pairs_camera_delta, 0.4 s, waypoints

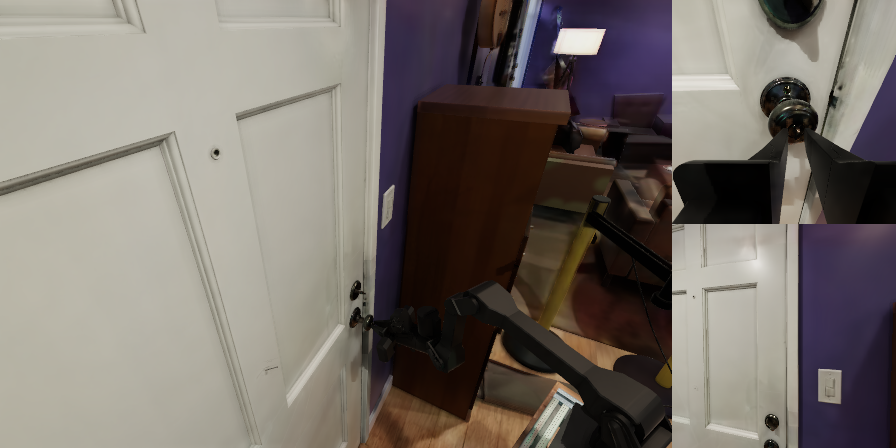R 123 312 1013, -78 -10 62, 59 -45 67, 15. Camera 612, -3 -86 -52

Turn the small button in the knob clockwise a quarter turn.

position x=+0 y=+0 z=+1 rotation rx=+0.0 ry=+0.1 rz=+0.1 grip=-15
